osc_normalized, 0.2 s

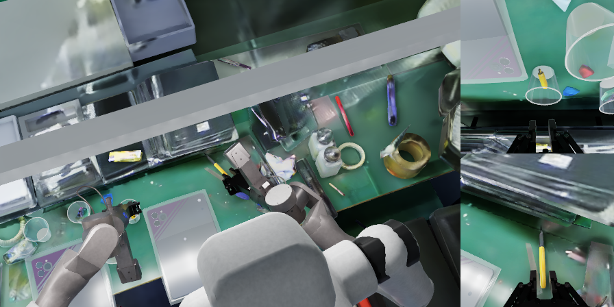R 390 -142 44, 72 18 -67, 24 -97 -1, 17. L 417 134 99, 47 -19 -86, 26 96 -7, 17. Camera -58 94 1329, 36 -19 -92, -47 -88 0

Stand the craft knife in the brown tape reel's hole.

[0.023, 0.004, -0.025, 0.001, 0.004, 0.003, 0.35, 0.000, 0.000, 0.000, 0.000, 0.000, 0.000, 0.53]
